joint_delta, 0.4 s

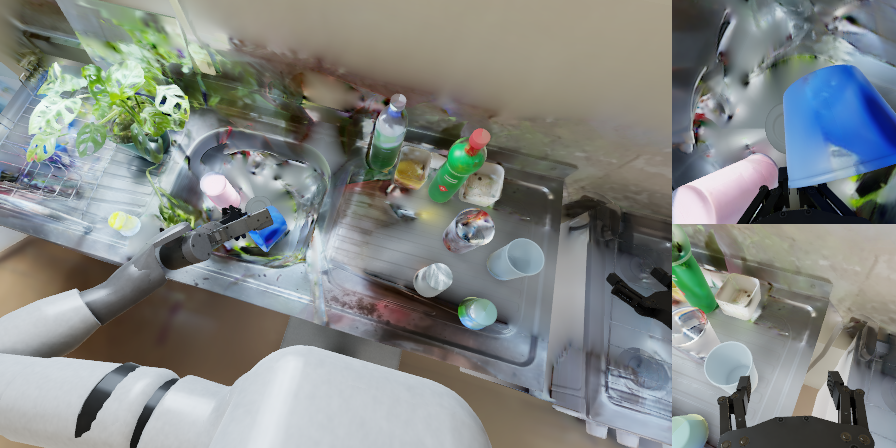R joints -25 42 57 -117 15 55 69, 365 -434 366, 76 32 -56, 39 -92 0, 72. L joints 42 71 -5 -123 -17 38 -7, 350 351 105, 59 -4 -81, -69 -54 -48, 7. Camera 141 38 923, 30 8 -95, 27 -96 0

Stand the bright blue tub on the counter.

L390461517499542524393493
